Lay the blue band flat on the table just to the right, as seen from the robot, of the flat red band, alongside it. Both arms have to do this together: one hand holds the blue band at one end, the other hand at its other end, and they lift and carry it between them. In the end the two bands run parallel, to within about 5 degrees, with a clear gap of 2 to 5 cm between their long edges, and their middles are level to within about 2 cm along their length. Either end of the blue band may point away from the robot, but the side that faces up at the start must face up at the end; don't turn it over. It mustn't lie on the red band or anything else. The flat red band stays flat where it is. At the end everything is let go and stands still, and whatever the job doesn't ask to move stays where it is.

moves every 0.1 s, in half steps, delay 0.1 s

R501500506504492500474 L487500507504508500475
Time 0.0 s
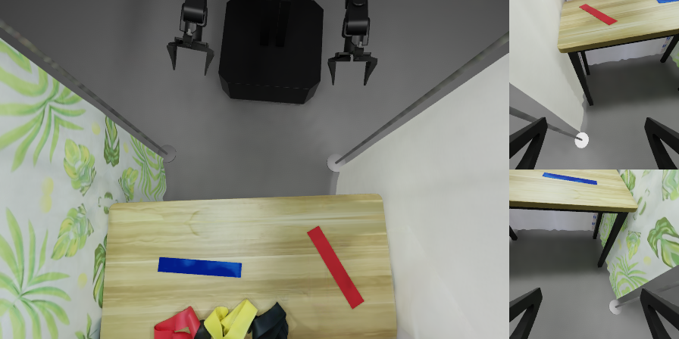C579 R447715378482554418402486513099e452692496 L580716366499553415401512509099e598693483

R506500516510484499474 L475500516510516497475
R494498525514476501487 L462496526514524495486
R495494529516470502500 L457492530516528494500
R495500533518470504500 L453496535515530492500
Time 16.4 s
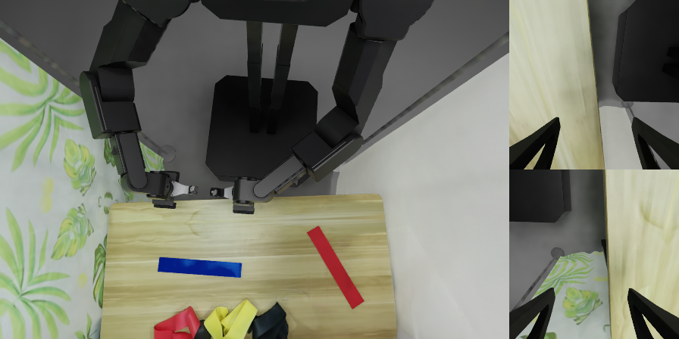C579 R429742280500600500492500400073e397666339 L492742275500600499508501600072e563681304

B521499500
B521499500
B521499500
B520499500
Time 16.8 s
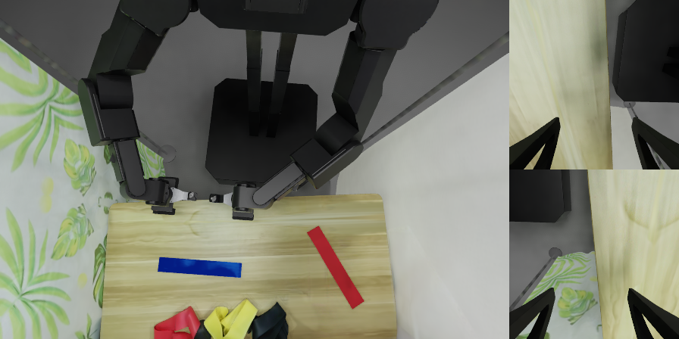C579 R429742275500600500492500400073e397666335 L491742270500600499508501600072e562681300

B520498500
B520498500
B520498500
B520499500
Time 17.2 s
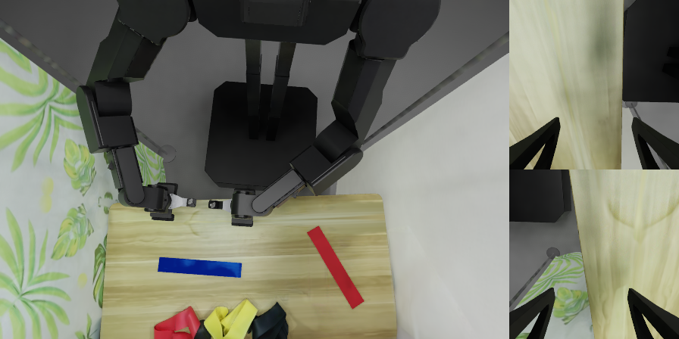C579 R428742270500600500492500400073e396666330 L491742265500600499508501600072e562681295

B520499500
B520499500
B520499500
B520499500
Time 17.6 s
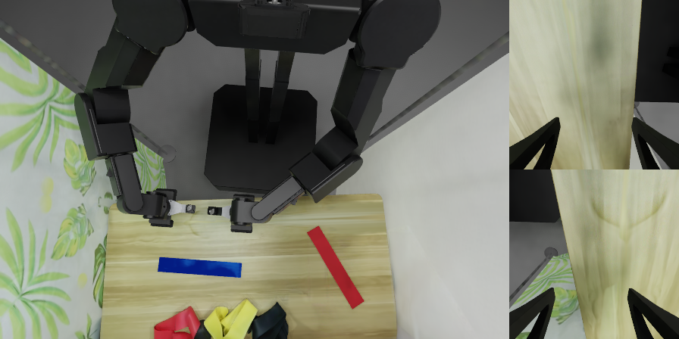C579 R428742266500600500492500400073e396666325 L490742260500600499508501600072e561681290

B520499500
B521498500
B521498500
B521498500
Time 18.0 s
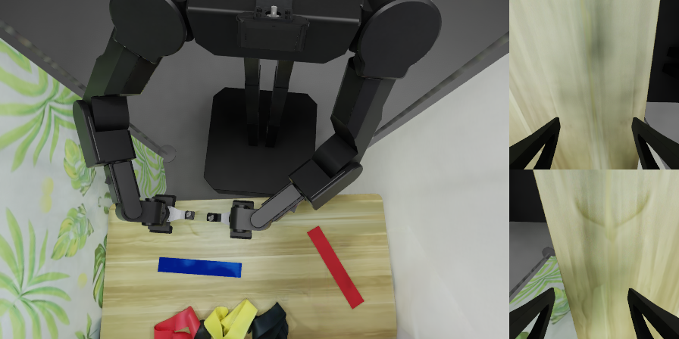C579 R427742261500600500492500400073e395666320 L490742256500600499508501600072e561681285

B520499500
B520499500
B520499500
B520499500
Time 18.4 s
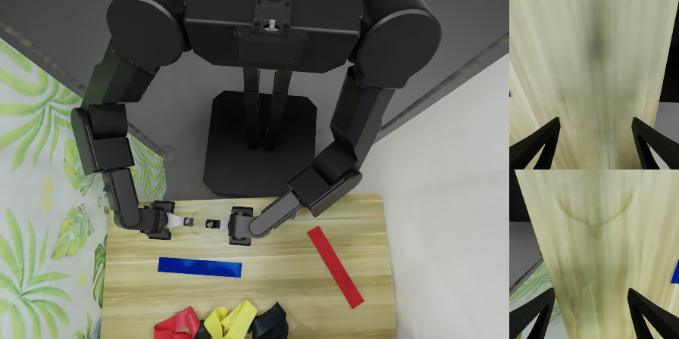C579 R426742256500600500492500400073e394666315 L489742251500600499508501600073e560681280

B520499500
B520499500
B520498500
B520498500
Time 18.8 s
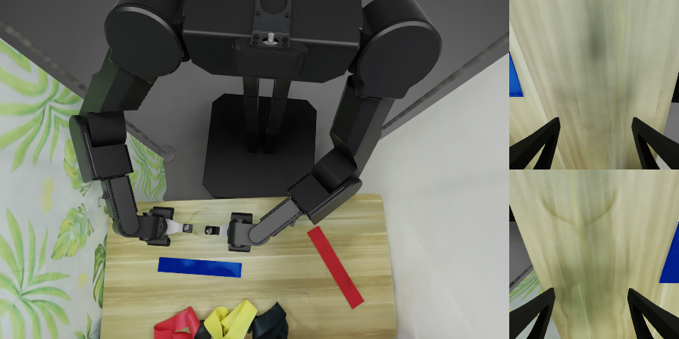C579 R426742251500600500492500400073e394666310 L489742246500600499508501600073e560681275

B520498500
B521499500
B521499500
B521499500
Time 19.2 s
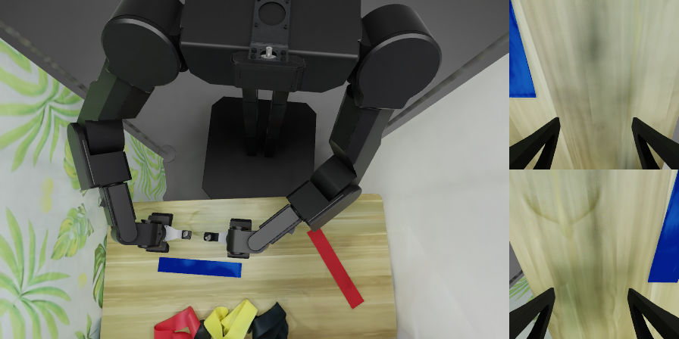C579 R425742246500600500492500400073e393666306 L488742241500600499508501600073e559681271

B520499500
B520499500
B520499500
B520498500
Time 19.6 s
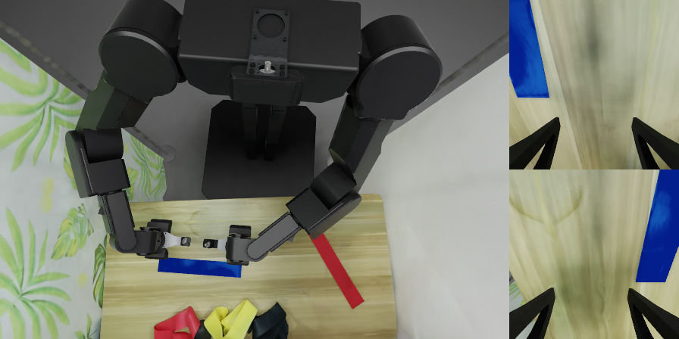C579 R425742241500600500492500400073e393666301 L487742236500600499508501600073e558681266

B520498500
B520498500
B520499500
B520499500
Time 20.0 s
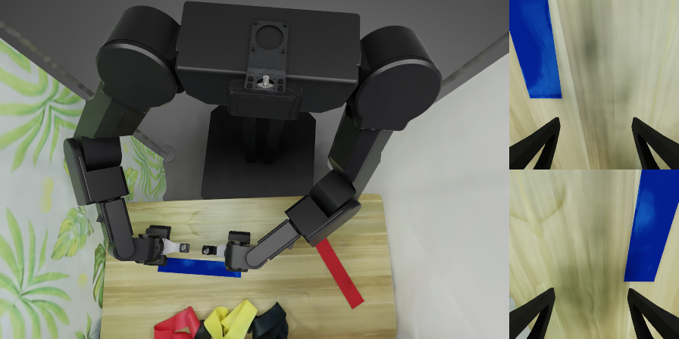C579 R424742237500600500492500400073e392666296 L487742232500600499508501600073e558681262

B520499500
B520499500
B520499500
B521499500
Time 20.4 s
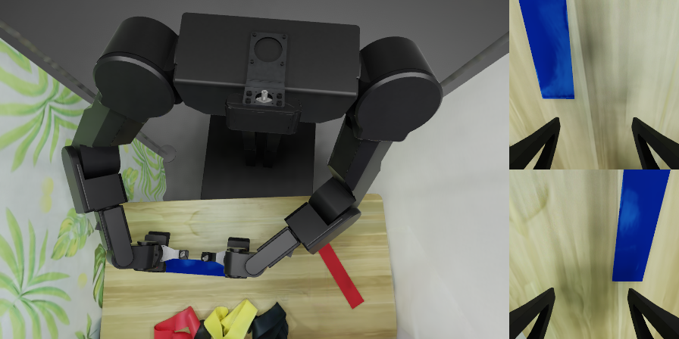C579 R424742232500600500492500400073e392666291 L486742227500600499508501600073e557681256

B521499500
B516499500
B510499500
B506499500
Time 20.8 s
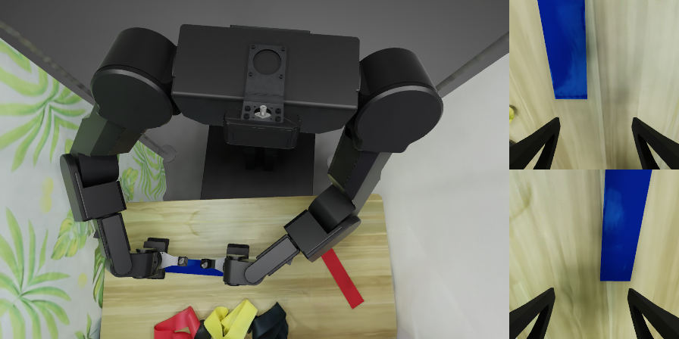C579 R423742227500600500492500400073e391666287 L486742222500600499508501600073e557681252

hold
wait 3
B505498500
B509498500
B513497500
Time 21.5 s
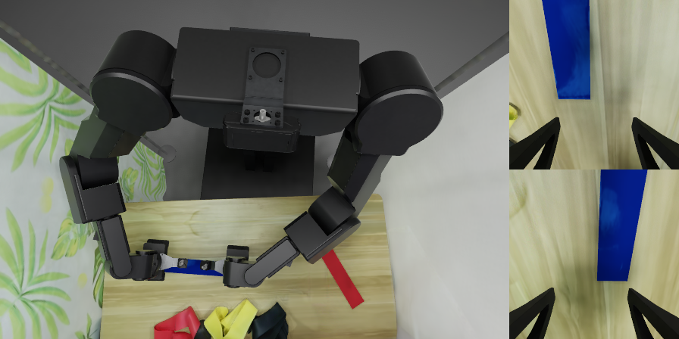C579 R423742226500600500492500400073e391666285 L486742221500600499508501600073e557681250

B516497500
B517497500
B518497500
B518497500
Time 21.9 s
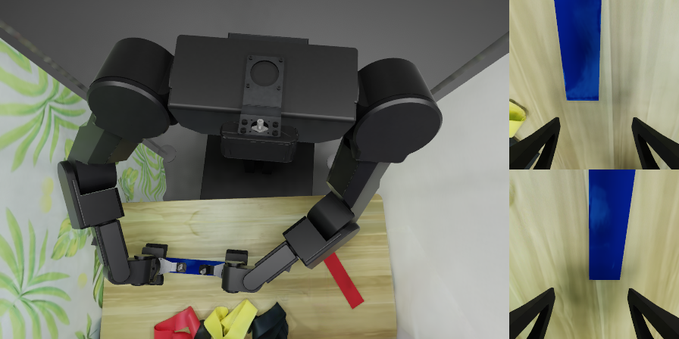C579 R422742223500600500492500400073e390666282 L485742217500600499508501600073e556681247

B513497500
B509498500
hold
hold
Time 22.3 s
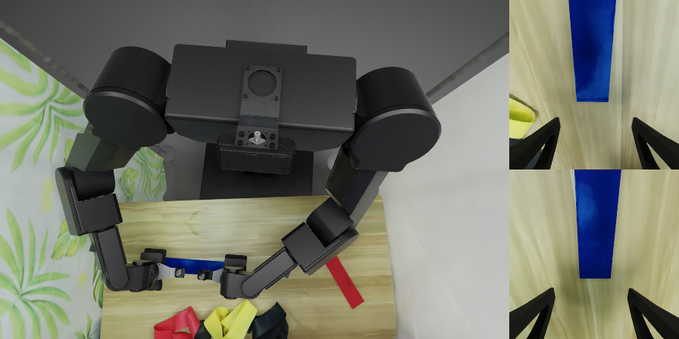C579 R421742219500600500492500400073e389666279 L484742214500600499508501600073e555681244

hold
hold
R496514500 L498514500
R494530499 L494530501
R490542503 L500544500
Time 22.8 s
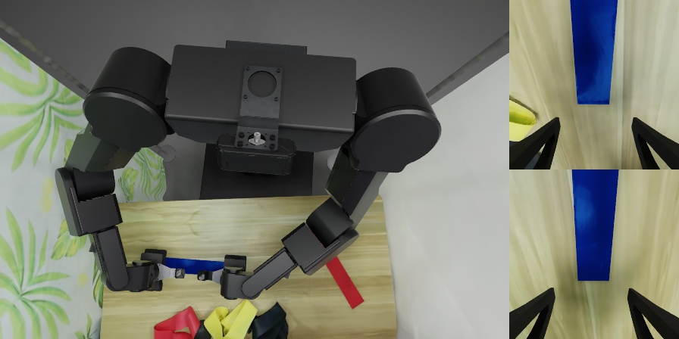C579 R422743219501600499492499400073e389666279 L483743214498600500508501600073e555681244

R494540501502502502500 L492540503
R497532494 L490530499502502498500
R505524491 L491520495e484488481
R507518491 L495516492
